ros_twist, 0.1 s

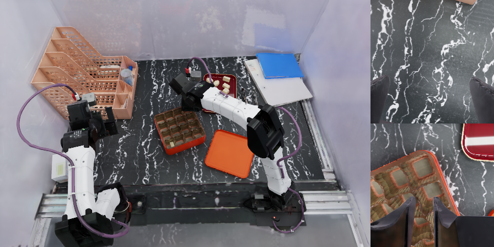R 377 24 117, 60 3 -80, -4 -100 -6, 20. L 241 365 177, 68 17 -71, 24 -97 0, 92. Camera -195 21 954, 51 2 -86, -1 -100 -3

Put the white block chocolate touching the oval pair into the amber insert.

right_twist: {linear: {x: 0.205, y: -0.144, z: -0.085}, angular: {x: -0.05, y: -0.10, z: -0.69}}
right_gripper: {position: 0.019}
left_twist: {linear: {x: 0.000, y: 0.000, z: 0.000}, angular: {x: 0.00, y: 0.00, z: 0.00}}
left_gripper: {position: 0.092}
